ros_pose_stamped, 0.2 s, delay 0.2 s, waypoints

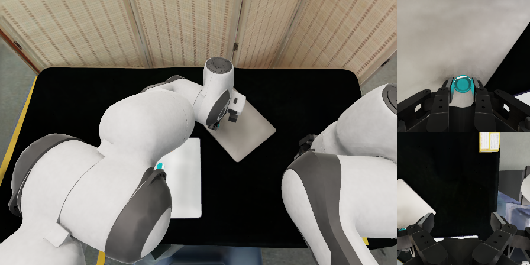R 325 -247 297, -1 1 -100, -100 1 1, 85. L 594 -57 39, -1 -2 -100, -95 31 0, 26. Camera 183 -19 852, 41 3 -91, 3 -100 -2
right_pose: {position: {x: 0.3249, y: -0.2471, z: 0.2967}, orientation: {x: -0.704, y: 0.710, z: 0.007, w: 0.000}}
right_gripper: {position: 0.0849}
left_pose: {position: {x: 0.5941, y: -0.0575, z: 0.0392}, orientation: {x: 0.589, y: -0.808, z: 0.006, w: 0.011}}
left_gripper: {position: 0.0262}

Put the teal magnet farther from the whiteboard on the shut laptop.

left_pose: {position: {x: 0.6061, y: -0.0641, z: 0.0398}, orientation: {x: 0.600, y: -0.800, z: 0.000, w: 0.005}}
left_gripper: {position: 0.0004}
